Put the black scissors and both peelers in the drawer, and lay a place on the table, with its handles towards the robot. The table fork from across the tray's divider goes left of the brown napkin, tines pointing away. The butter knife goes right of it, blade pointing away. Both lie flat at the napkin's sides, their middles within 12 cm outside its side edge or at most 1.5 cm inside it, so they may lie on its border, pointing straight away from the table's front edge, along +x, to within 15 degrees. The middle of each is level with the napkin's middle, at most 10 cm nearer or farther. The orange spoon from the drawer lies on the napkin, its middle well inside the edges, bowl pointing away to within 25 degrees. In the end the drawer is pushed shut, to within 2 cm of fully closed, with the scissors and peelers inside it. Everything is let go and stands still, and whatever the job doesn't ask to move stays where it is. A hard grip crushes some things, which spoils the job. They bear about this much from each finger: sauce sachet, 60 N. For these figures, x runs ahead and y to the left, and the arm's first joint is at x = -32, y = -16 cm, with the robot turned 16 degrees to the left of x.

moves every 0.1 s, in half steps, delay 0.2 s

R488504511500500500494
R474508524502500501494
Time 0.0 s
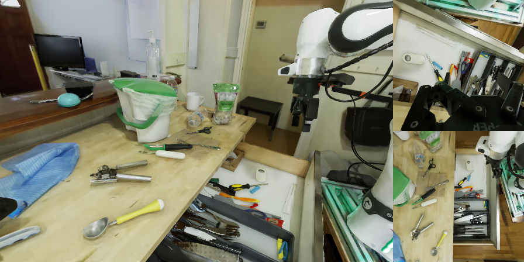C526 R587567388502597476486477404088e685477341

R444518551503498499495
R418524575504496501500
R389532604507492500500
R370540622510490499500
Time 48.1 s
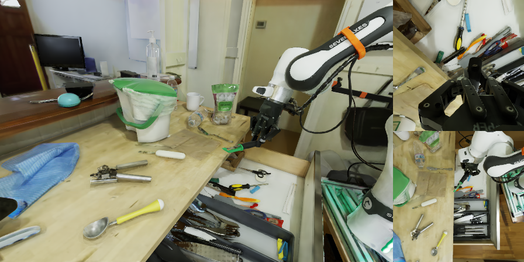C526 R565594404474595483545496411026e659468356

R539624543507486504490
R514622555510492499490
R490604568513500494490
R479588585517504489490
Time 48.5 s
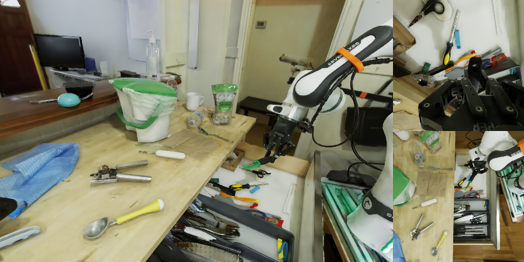C526 R575611401468592475553495415026e655469361

R461570601522522486490
R447560611521538483490
R432556609518550483490
R425558601516556484490
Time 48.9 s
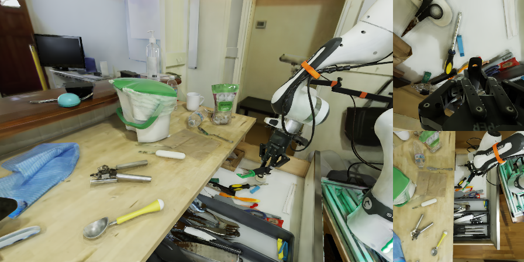C526 R572622406466592480542496409026e630470362

R430578590512544486490
R438596581508532488490
R460600570507518490490
R478598562508510491490
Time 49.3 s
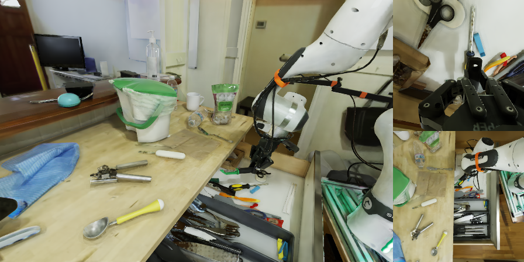C526 R562630412466594490519497402026e607477356

R488582554509504494490
R489566548509500497490
R487540544508498498490
R485522540508498498490
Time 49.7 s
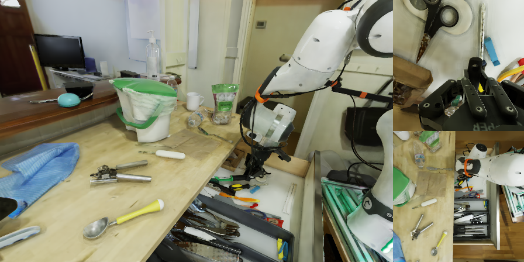C526 R561644415469595492514496401026e592487355

R484510538508498498490
R484504535507498500490
R485502533507498500514
R488502533507498500508
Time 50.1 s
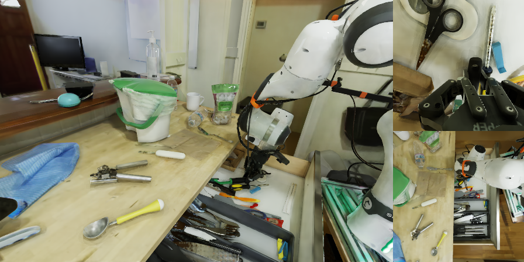C526 R561645416469595492515497401026e588490356

R490504529507500500508
R497504522
R501504513
R503502507
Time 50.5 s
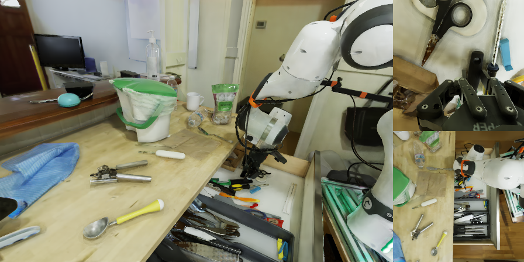C526 R559645419469595494515499401034e587491356

R502500504
hold
R502496501
R502496501
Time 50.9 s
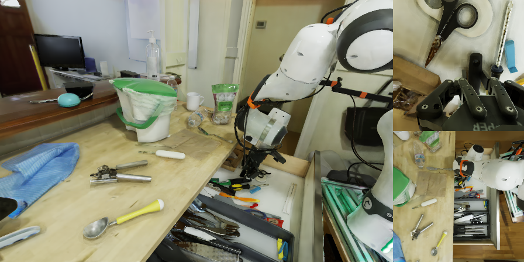C526 R559646420469595495515499401034e587492356

R503496499
R501496498
R501496498
R499496497
R499496497
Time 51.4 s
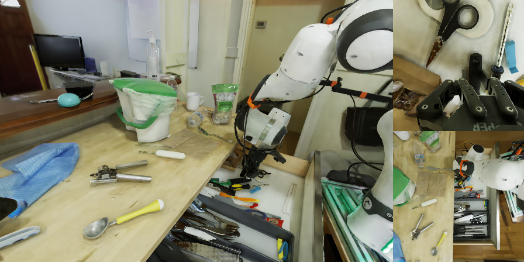C526 R559646421469595495515500401034e587492356

R501496496
R501496496
R501496496
R501496496
R501498496
R501498496
R501498496
R501498496
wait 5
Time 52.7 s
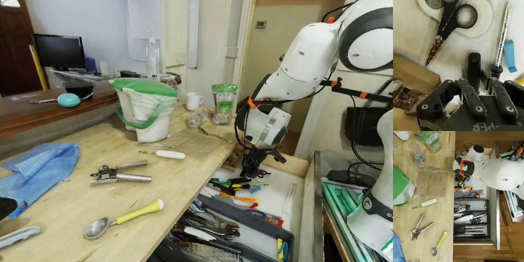C526 R559645420469595496515500401034e588491356

hold
R506484502
R511468502
R518438488
R521414473
R515414442494516494493
R505422417492534490493
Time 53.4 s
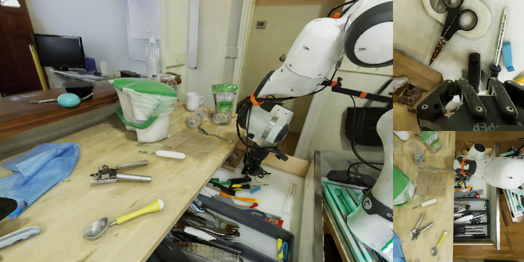C526 R562640421470596497516502401034e592486354

R496448406491550484495
R492470408493560478500
R490490418494566477500
R490500428496568473500
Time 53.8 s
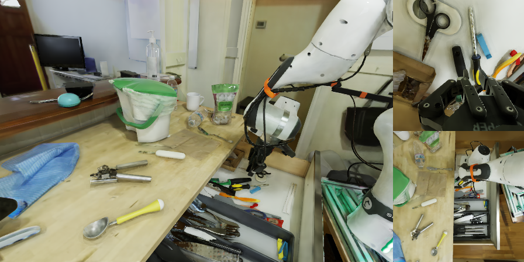C526 R562631409476597500496499400027e603478350

R482518426498556477500
R475532423501544481500
R475544444503530488500
R480552469507518490500
